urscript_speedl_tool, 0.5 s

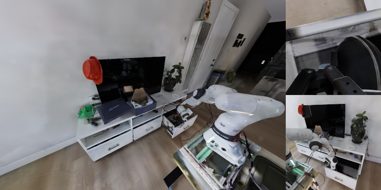R 494 1032 817, -51 86 5, -20 -17 96, 63. Camera 1242, 1 54 84, 100 -2 0

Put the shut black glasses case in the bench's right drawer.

speedl(in_tool([0.000, 0.001, -0.002, 0.00, 0.00, -0.01]), a=5)
rq_move(187)
